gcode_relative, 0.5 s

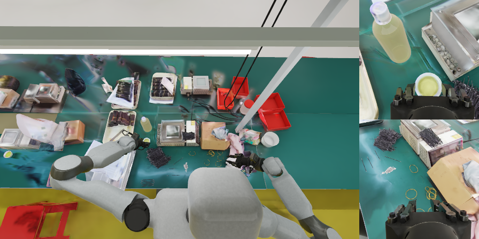R 308 -258 170, 29 58 -76, 89 -46 -1, 32. L 453 305 93, 40 -23 -89, -49 -87 1, 55. Camera 29 58 1330, 44 0 -90, 1 -100 0

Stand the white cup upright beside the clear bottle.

T1 G91 G1 X0.0 Y0.0 Z0.0 A0.0 B0.0 C0.0 S31.8
T2 G91 G1 X43.2 Y14.1 Z-52.5 A-0.1 B-0.1 C3.4 S44.2
